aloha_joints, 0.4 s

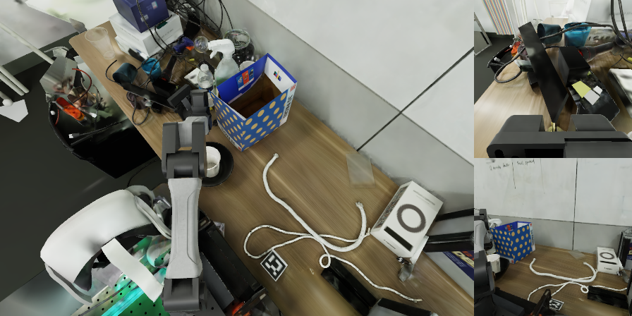R joints 53 167 117 12 -41 -28, 301 556 11, -16 87 -47, 98 19 0, 6. Camera 136 2 784, 26 32 -91, 77 -63 0
[0.923, 2.915, 2.035, 0.212, -0.710, -0.482, 0.09]

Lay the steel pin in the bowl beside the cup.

[0.939, 2.746, 1.792, 0.300, -0.677, -0.462, 0.00]
